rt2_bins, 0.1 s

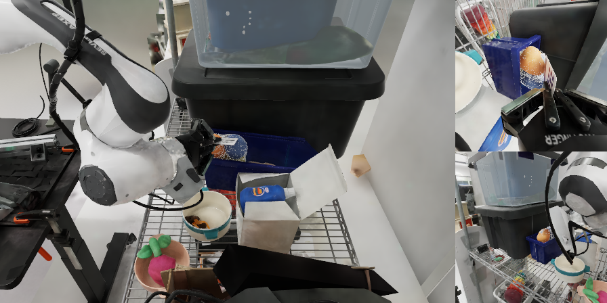R 748 28 212, 40 83 -39, -2 43 90, 3. Camera 831 -564 693, -7 75 -65, 100 9 0

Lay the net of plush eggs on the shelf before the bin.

0 128 128 130 127 128 128 255
